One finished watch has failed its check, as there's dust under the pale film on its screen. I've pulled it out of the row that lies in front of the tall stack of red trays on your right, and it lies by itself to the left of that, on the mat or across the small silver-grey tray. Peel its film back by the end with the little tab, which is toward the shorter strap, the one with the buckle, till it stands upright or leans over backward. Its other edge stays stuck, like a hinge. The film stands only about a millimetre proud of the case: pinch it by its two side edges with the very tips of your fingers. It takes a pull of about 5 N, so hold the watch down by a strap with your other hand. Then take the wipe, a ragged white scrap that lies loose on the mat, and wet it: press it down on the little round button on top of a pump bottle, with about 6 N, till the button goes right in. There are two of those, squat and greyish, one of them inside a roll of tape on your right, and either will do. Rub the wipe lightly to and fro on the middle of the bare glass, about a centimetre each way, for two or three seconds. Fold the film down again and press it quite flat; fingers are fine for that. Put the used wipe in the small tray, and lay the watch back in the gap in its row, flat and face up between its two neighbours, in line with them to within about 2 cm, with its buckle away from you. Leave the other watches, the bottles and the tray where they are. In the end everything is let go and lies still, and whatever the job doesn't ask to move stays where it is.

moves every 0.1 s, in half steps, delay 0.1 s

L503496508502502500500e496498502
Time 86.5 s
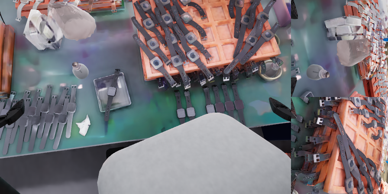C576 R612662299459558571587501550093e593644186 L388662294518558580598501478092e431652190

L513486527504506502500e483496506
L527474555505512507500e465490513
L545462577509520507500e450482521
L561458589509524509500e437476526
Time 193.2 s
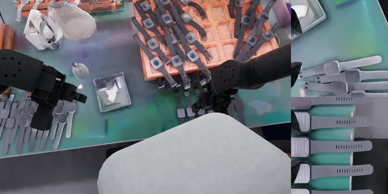C576 R563719291502600491401500485045e598576292 L432692297499600507403497525046e390592239

hold
hold
R500488498
R501476494
R500478496e525490488
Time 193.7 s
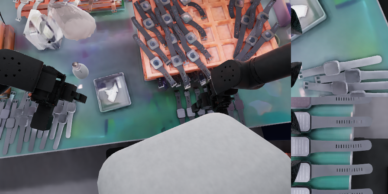C576 R563717291502600492401500485045e599576292 L432692297499600507403497525046e390592239

R503478494e530494485
R499474494
R499470492
R501470494
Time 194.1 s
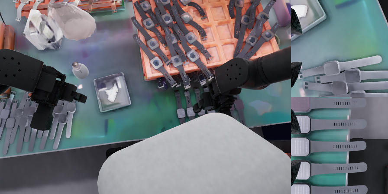C576 R563713290502600491401501485045e603573290 L432692297499600507403497525046e390592239

R503470490
R503472492e528488483
R503484494e523496486
R496494500
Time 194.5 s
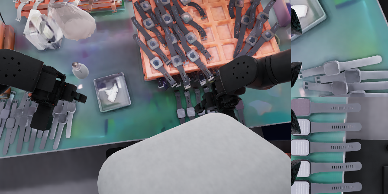C576 R564707288502600491401501485045e607570288 L432692297499600507403497525046e390592239

R498496500
hold
hold
hold
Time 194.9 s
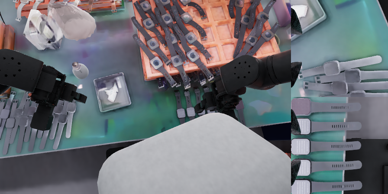C576 R563707288502600491401500485045e608570287 L432692297499600507403497525046e390592239

hold
hold
hold
hold
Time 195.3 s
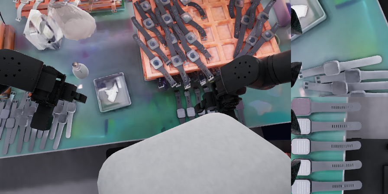C576 R563707288502600492401500485045e608570287 L432692297499600507403497525046e390592239

hold
hold
hold
hold
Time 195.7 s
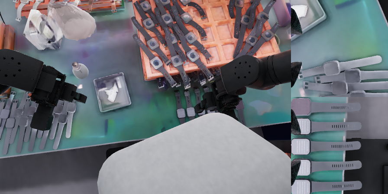C576 R563707288502600491401500485045e608570287 L432692297499600507403497525046e390592239

hold
hold
hold
hold
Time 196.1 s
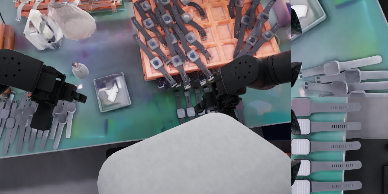C576 R563707288502600491401500485045e608570287 L432692297499600507403497525046e390592239

done
